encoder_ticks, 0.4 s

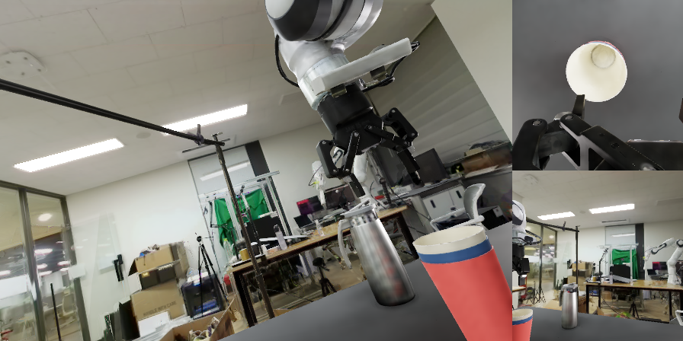R joints 16 -7 11 -141 -4 131 29, 406 189 268, -2 -12 -99, 0 99 -12, 87. Camera 18 389 272, 98 -4 21, 3 -95 -32
2228,1972,2173,445,2008,3533,2377,87

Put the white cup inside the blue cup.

done
